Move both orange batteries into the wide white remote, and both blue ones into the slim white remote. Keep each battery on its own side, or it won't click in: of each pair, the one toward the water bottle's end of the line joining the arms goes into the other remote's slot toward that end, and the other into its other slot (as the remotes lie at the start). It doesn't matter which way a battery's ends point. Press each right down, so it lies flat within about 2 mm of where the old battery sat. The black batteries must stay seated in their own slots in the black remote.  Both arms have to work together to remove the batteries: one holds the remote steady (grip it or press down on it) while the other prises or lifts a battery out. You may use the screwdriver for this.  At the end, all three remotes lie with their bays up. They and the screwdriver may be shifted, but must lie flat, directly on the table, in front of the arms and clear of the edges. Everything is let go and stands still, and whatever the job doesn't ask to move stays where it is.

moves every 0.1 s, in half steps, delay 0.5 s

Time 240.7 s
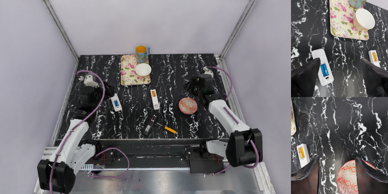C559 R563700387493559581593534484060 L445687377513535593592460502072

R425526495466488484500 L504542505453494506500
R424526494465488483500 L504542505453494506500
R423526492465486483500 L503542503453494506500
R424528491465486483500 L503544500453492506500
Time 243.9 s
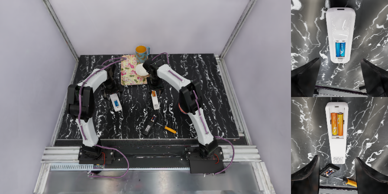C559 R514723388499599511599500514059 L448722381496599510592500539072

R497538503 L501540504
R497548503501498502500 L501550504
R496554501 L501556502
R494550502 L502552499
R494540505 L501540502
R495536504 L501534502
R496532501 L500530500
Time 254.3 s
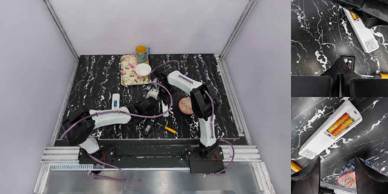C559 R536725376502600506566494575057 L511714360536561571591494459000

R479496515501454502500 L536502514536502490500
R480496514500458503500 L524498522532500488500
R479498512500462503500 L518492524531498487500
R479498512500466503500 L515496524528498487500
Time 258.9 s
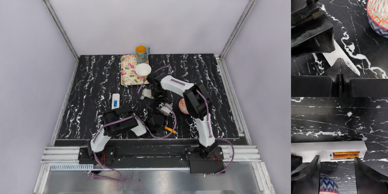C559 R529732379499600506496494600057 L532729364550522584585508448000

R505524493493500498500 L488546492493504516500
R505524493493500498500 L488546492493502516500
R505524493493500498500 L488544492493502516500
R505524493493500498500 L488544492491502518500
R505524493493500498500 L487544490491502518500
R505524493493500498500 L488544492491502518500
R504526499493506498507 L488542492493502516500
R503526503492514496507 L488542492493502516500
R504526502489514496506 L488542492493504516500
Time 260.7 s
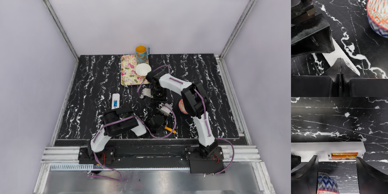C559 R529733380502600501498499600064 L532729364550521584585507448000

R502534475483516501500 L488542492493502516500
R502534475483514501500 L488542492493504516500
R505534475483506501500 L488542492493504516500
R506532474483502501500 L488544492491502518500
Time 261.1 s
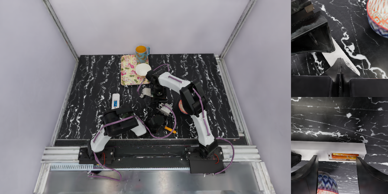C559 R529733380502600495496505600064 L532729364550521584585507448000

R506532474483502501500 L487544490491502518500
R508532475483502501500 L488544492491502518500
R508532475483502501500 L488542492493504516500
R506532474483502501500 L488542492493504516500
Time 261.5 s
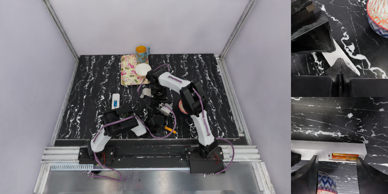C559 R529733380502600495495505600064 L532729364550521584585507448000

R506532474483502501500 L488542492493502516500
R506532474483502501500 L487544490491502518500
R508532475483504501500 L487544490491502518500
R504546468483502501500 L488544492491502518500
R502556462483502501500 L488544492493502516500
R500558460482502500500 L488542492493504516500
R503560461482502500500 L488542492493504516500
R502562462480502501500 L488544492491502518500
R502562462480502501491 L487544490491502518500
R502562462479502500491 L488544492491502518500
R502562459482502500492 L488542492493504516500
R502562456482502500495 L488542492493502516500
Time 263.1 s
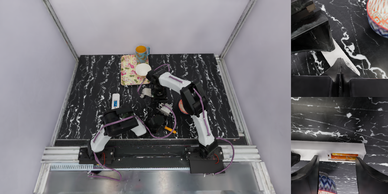C559 R529733380501600496495504600060 L532729364550521584585507448000

R503542466510502497500 L488542492493502516500
R503540469513502497500 L488542492493502516500
R502540472513504497500 L488542492493504516500
R502538475513506500500 L488544492491502518500
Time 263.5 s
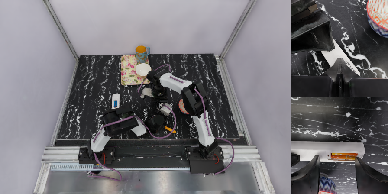C559 R529733380500600500495500600059 L532729364550521584585507448000

R503540476504506499500 L487544490491502518500
R503542476499508498500 L487544490491502518500
R503544476492508499500 L488542492493504516500
R503544476492508499500 L488542492493504516500
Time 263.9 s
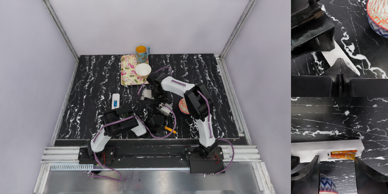C559 R529732380499599512493488599058 L532729364550521584585507448000

R503544476490506501500 L488542492493502516500
R503544476490506501500 L487544490491502518500
R503544476490506501500 L488544492491502518500
R503544476490506501500 L488544492491502518500
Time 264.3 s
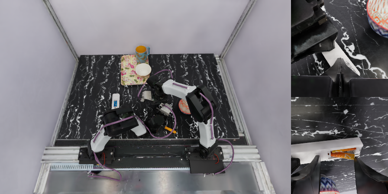C559 R529731380499598520493480598056 L532729364550521584585507448000

R503544476490506501500 L488542492493504516500
R502520487494504500514 L488542492493504516500
R500496500500500500506 L488542492493502516500
R500492497 L487544490491502518500
R501490492 L488544492491502518500
R500472494502514499500 L487544490491502518500
R502456496506528498500 L488542492493502516500
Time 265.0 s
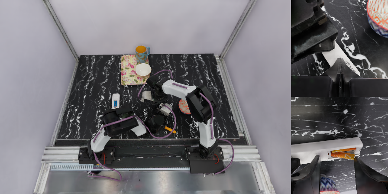C559 R529731380499598520493480598058 L532729364550521584585507448000

R505452512510542497500 L488542492493502516500
R509458523515546496500 L488542492493504516500
R516470525513542494500 L488544492491502518500
R524488522509536489500 L487544490491502518500
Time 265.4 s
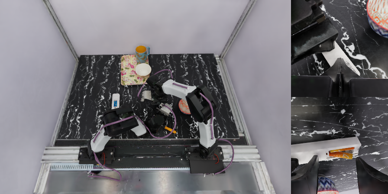C559 R529731380499598521493479598063 L532729364550521584585507448000

R527498519507532489500 L487544490491502518500
R525496523508530491500 L488542492493504516500
R525494526509528492500 L488542492493504516500
R523490527509526492500 L488542492493502516500
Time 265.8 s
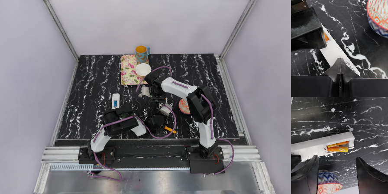C559 R527725382500597524506476597063 L532729364550521584585507448000

R523490527509524492500 L487544490491502518500
R525492523512566505500 L487544490491502518500
R523492518514606520500 L487544490491502518500
R522490513517640533460 L488542492493502516500
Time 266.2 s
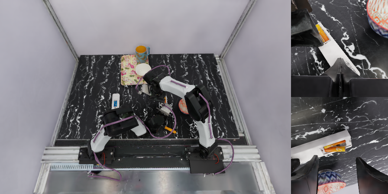C559 R527726383505597525517474595063 L532729364550521584585507448000

R519490510519658539460 L488542492493502516500
R516492507519666541468 L488542492493504516500
R511490507521670543494 L488544492491502518500
R508488506516626531500 L487544490491502518500
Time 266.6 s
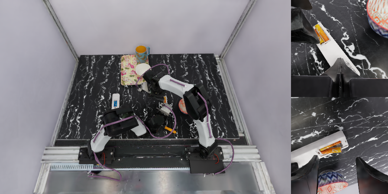C559 R528726386508596527531472591063 L532729364550521584585507448000

R510486505514584520500 L487544490491502518500
R510484502509546508500 L488542492493504516500
R513482502508526504500 L488542492493504516500
R512478505508516501500 L488542492493502516500
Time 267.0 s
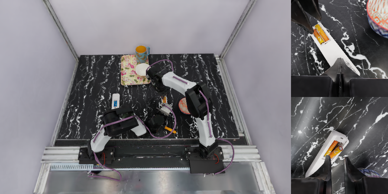C559 R529727386509596527585478548021 L532729364550521584585507448000

R514478507507512499500 L487544490491502518500
R514478507507508499500 L487544490491502518500
R514482504506506498500 L488544492491502518500
R511490501 L488544492493502516500
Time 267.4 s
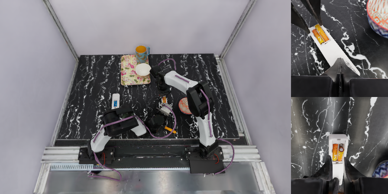C559 R529728387511596526599486510020 L532729364550521584585507448000

R508498501 L488542492493502516500
R507506499 L488542492493502516500
R504508499 L487544490491502518500
R503506497 L487544490491502518500
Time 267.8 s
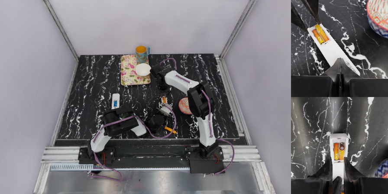C559 R529726387510596527599488505020 L532729364550521584585507448000

R502506499 L487544490491504518500
R502506499 L488542492493502516500
R500506500 L488542492493504516500
R500506500 L488542492493502516500
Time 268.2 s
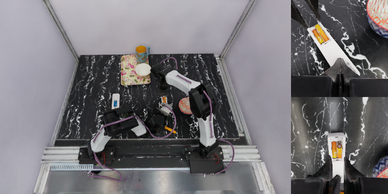C559 R530724387512595529599487503020 L532729364550521584585507448000

R499506498 L487544490491502518500
R499506498 L487544490491502518500
R499506498 L487544490491502518500
R499506498 L488544492493502516500
R499506498 L488542492493502516500
R499506498 L488542492493504516500
R499506498 L487544490491502518500
R500506500 L487544490491502518500
R504514502 L487544490491502518500
R505522503500498500500 L488544492491504518500
R504522505 L488542492493504516500
R501520510 L488542492493502516500
R496516514 L488542492493502516500
R493516514505498503500 L487544490491502518500
R495516512 L487544490491502518500
R495516512 L487544490491502518500
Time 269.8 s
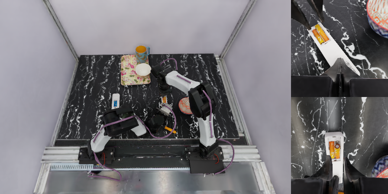C559 R531726386513595527599485504020 L532729364550521584585507448000

R493518511 L488542492493504516500
R493512511 L488542492493504516500
R493506511 L488542492493502516500
R493502511 L487544490491502518500
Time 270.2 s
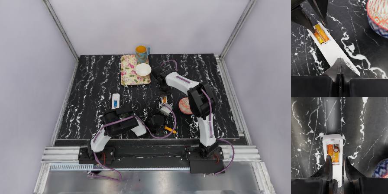C559 R532729386513595527599485505020 L532729364550521584585507448000

R493500511 L487544490491502518500
R493500511 L487544490491502518500
R493500511 L488544492491502518500
R493500511 L488542492493504516500
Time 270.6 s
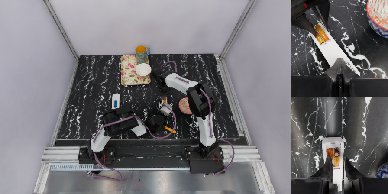C559 R532732386513595527599485505020 L532729364550521584585507448000

R495500510 L488542492493504516500
R498500504 L488542492493502516500
L487544490491502518500
L487544490491502518500
L487544490491502518500
L488542492493502516500
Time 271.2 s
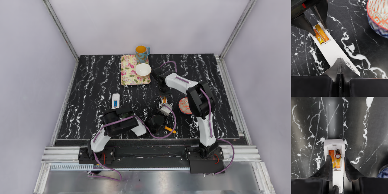C559 R531732387512595529599486505020 L532729364550521584585507448000

R502500499497502500480 L488542492493504516500
R500500497497500500480 L488542492493502516500
R500500497497500500489 L487544490491502518500
R500500497497500500492 L487544490491502518500
R500498497497500500492 L487544490491502518500
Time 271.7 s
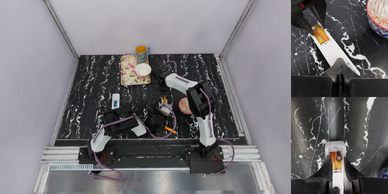C559 R531732388512595530599486505020 L532729364550521584585507448000

R500498497497500500492 L488542492493504516500
R500490497 L488542492493504516500
R500480497 L488542492493504516500
R500468497 L487544490491502518500
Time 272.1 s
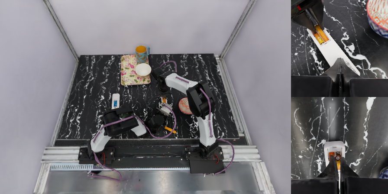C559 R531732388512595530599486505009 L532729364550521584585507448000

R500456497 L487544490491502518500
R499444498 L487544490491502518500
R500438497 L488544492491502518500
R499448498 L488542492493502516500
R497456503505500503492 L488542492493502516500
R494464505507500505492 L488542492493502516500
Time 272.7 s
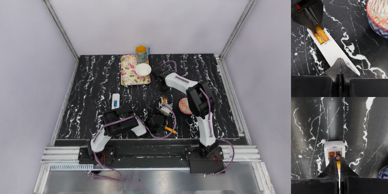C559 R531731388512595528599486505009 L532729364550521584585507448000

R492464506508500506492 L488544492491502518500
R491464511511500507492 L487544490491502518500
R489464512511500507492 L487544490491502518500
R489464512511500507492 L488542492493502516500
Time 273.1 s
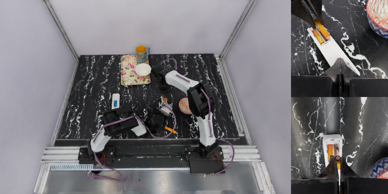C559 R532727387514596525599484505009 L532729364550521584585507448000

R491468511511500507492 L488542492493502516500
R494476508507500505492 L488542492493502516500
R497490505 L487544490491502518500
R497504503 L485544492491502518500
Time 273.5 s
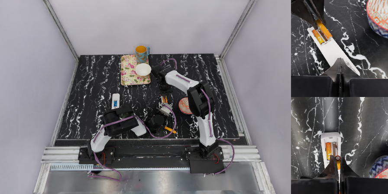C559 R533727386515596524598483505009 L532729364550521584585507448000

R499510498 L485544492491502518500
R500512497 L488542492493502516500
R502512499 L488542492493502516500
R502512499 L488542492493502516500
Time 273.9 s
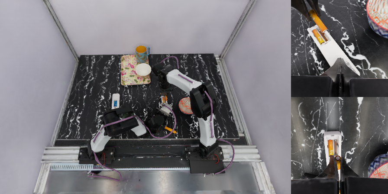C559 R531722388512595529599486505009 L532729364550521584585507448000

R500512497 L486544493491502518500
R500510497 L485544492491502518500
R500510497 L487544490491502518500
R502510499 L488542492493502516500
R502510499 L488542492493502516500
R502508499 L488542492493502516500
R500506497 L487544490491502518500
L487544490491502518500
L485544492491502518500
L488542492493502516500
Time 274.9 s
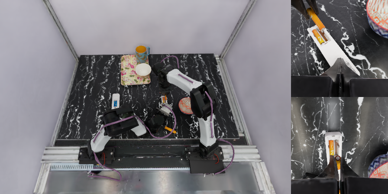C559 R531722388512595529599486504009 L532729364550521584585507448000

R471500493498500507492 L488542492493502516500
R442498487493500514492 L488542492493502516500
R422496482491502518492 L487544490491502518500
R403494478490500519492 L485544492491502518500
R396494470489500517492 L485544492491502518500
R398494469489500517492 L488542492493502516500
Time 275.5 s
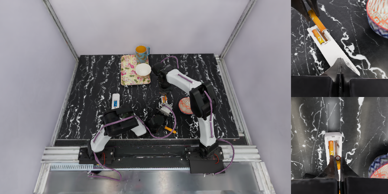C559 R531723388512595528599486504009 L532729364550521584585507448000

R401498466487502516492 L488542492493502516500
R402498465487502516492 L488542492493502516500
R403498466489502517492 L487544490491502518500
R416514469489502515492 L487544490491502518500
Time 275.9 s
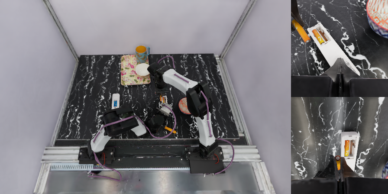C559 R521723387505597526600494504009 L532729364550521584585507448000

R433526473490502513492 L485544492491502518500
R448532479492502509492 L488542492493502516500
R454530486495500510492 L488542492493502516500
R464516494499500508492 L488542492491502518500
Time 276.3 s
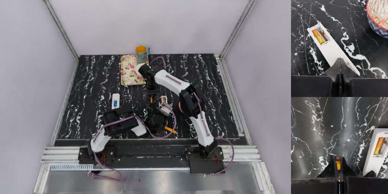C559 R506724384497598521600502504009 L532729364550521584585507448000

R469512497501498507492 L487544490491502518500
R476512499501498507492 L487544490491502518500
R479516500 L488542492493502516500
R482518497 L488542492493502516500
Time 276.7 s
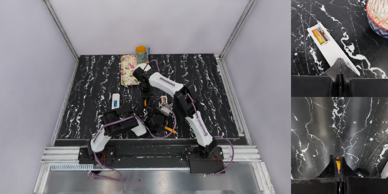C559 R498729380493598516600507503009 L532729364550521584585507448000

R485520494 L488542492493502516500
R489522493 L487544490491502518500
R491526492 L487544490491502518500
R492526491 L485544492491502518500
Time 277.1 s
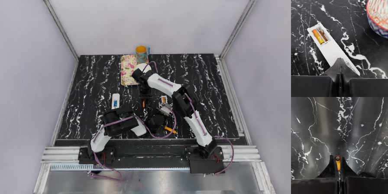C559 R495731380491598515600509502009 L532729364550521584585507448000

R492520491 L488542492493502516500
R494514490 L488542492493502516500
R492510491 L488542492493502516500
R494510490 L487544490491502518500
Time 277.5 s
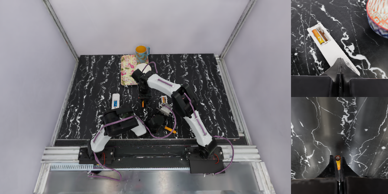C559 R494733381489598516599510502009 L532729364550521584585507448000

R494508490 L485544492491502518500
R494508490 L487544490491502518500
R494504492 L488542492491502518500
R498504494 L488542492493502516500
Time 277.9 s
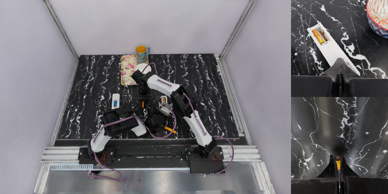C559 R494735381489598516599510502009 L532729364550521584585507448000

R499504496 L488542492493502516500
R502504499 L488542492493502516500
R502504499 L487544490491502518500
R502504499 L487544490491502518500
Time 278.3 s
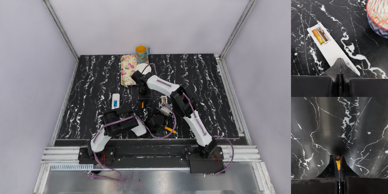C559 R494735380489598516599511503009 L532729364550521584585507448000

R502504499 L487544490491502518500
R502504499 L488542492493502516500
R502504499 L488542492493502516500
R502504499 L488542492493502516500
L487544490491502518500
R502504499 L487544490491502518500
L487544490491502518500
L488542492493502516500
L488542492493502516500
R502502499499500498514 L488542492493502516500
R502502499499500498511 L487544490491502518500
R502494499499500498509 L487544490491502518500
R501478502 L485544492491502518500
R501456502 L488542492493502516500
R501436502 L488542492493502516500
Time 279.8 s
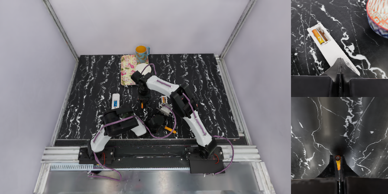C559 R493735380489598516599511503009 L532729364550521584585507448000

R505420503500486500500 L488542492493502516500
R503406510503470503500 L487544490491502518500
R512414511501454504536 L485544492491502518500
R528430508500446503536 L485544492491502518500
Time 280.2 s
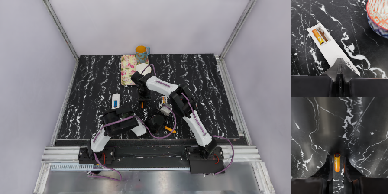C559 R493737379490598515599510503020 L532729364550521584585507448000

R542448506497442500527 L488542492493502516500
R547454510497440500500 L488542492493502516500
R551454520498440501500 L488542492491502518500
R549456524500438503500 L487544490491502518500
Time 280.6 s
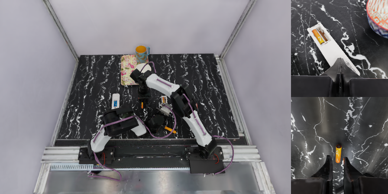C559 R493730379489599514599510509024 L532729364550521584585507448000

R549464521500438503500 L487544490491502518500
R551470517498436501500 L488542492493502516500
R551472517498436501500 L488542492493502516500
R550472518498436501500 L488542492493502516500
